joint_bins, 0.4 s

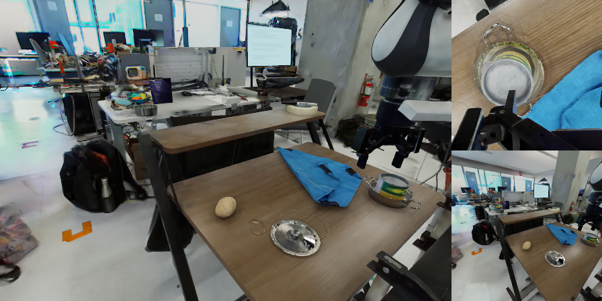R joints 3 32 -16 -129 23 158 -8, 503 -137 94, -2 2 -100, 41 91 1, 85. Camera 275 438 355, 77 -48 -42, -51 -86 3

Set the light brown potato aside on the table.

168 139 125 147 128 116 199 255
